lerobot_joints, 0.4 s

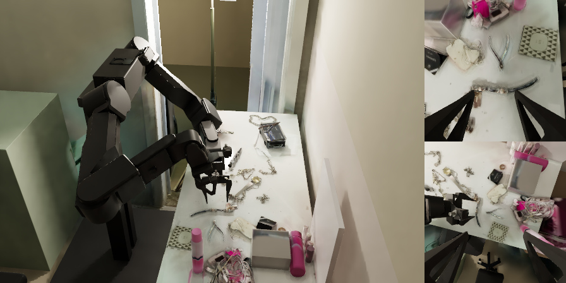R joints -32 69 29 -125 -70 -28 87, 358 -338 237, 32 9 -94, 25 -97 0, 99. L joints 47 3 -76 75 41 -10 -54, 373 -223 53, 12 -58 -80, -99 -13 -6, 72. Camera 455 -1309 1062, -8 82 -56, 100 9 0
{"right_j1.pos": -32.2, "right_j2.pos": 68.7, "right_j3.pos": 28.9, "right_j4.pos": -124.6, "right_j5.pos": -70.1, "right_j6.pos": -28.1, "right_j7.pos": 86.6, "right_grip.pos": 99, "left_j1.pos": 46.8, "left_j2.pos": 2.6, "left_j3.pos": -76.1, "left_j4.pos": 74.7, "left_j5.pos": 41.3, "left_j6.pos": -10.2, "left_j7.pos": -54.0, "left_grip.pos": 72}

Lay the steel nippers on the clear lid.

{"right_j1.pos": -32.2, "right_j2.pos": 68.7, "right_j3.pos": 28.9, "right_j4.pos": -124.6, "right_j5.pos": -70.1, "right_j6.pos": -28.1, "right_j7.pos": 86.6, "right_grip.pos": 99, "left_j1.pos": 45.0, "left_j2.pos": 6.5, "left_j3.pos": -75.8, "left_j4.pos": 71.6, "left_j5.pos": 40.6, "left_j6.pos": -7.1, "left_j7.pos": -52.3, "left_grip.pos": 72}
